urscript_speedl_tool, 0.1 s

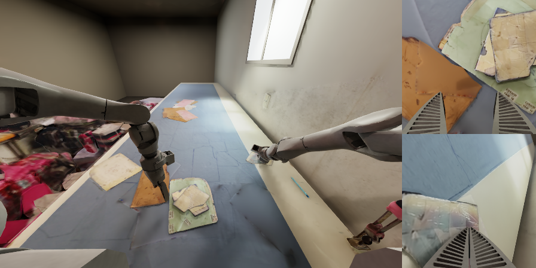R 432 596 720, 17 65 74, 47 -71 52, 0. L -196 552 386, 1 100 0, 72 0 -69, 94. Base. Camera 611, 0 50 87, 100 0 0

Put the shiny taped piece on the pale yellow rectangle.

speedl(in_tool([-0.044, -0.076, -0.097, 0.00, 0.00, 0.00]), a=5) # right
rq_move(255) # right
speedl(in_tool([-0.054, -0.129, -0.018, 0.00, 0.00, 0.00]), a=5) # left
rq_move(52) # left
set_base([0.000, 0.000, 0.00])
